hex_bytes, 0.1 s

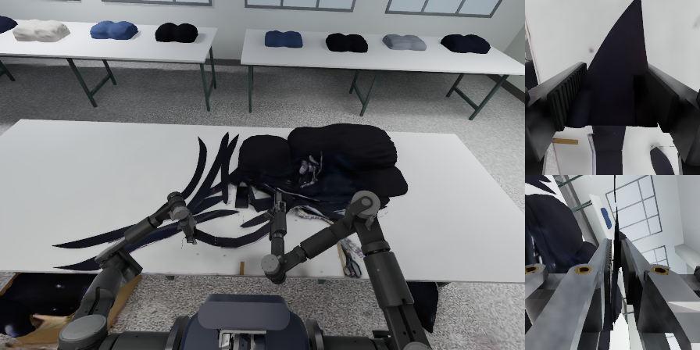R 92 804 608, 5 5 100, 36 -93 3, 8. L -302 1102 561, 6 100 0, -7 0 100, 48. Camera 1211, 2 74 67, 100 -3 0

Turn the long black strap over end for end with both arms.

7EC7E67FD800800800F8E7F37F88048008008006B7
